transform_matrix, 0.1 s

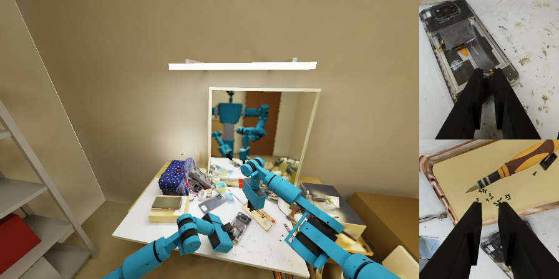R 596 -229 35, 0 -1 -100, -95 -31 1, 15. L 450 -101 24, 25 -63 -74, -93 -37 0, 10. Base. Camera 51 -2 724, 90 0 -44, 0 -100 0
right matrix: 0.313 -0.950 -0.004 0.596 -0.950 -0.312 -0.005 -0.229 0.004 0.005 -1.000 0.035; gripper: 0.015
left matrix: 0.270 -0.930 0.250 0.450 -0.686 -0.368 -0.628 -0.101 0.676 -0.002 -0.737 0.024; gripper: 0.010
base: 0.000 0.000 0.000

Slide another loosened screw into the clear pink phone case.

right matrix: 0.313 -0.950 0.002 0.598 -0.950 -0.313 -0.005 -0.229 0.005 -0.001 -1.000 0.040
left matrix: 0.277 -0.929 0.245 0.450 -0.693 -0.369 -0.619 -0.100 0.666 0.002 -0.746 0.022
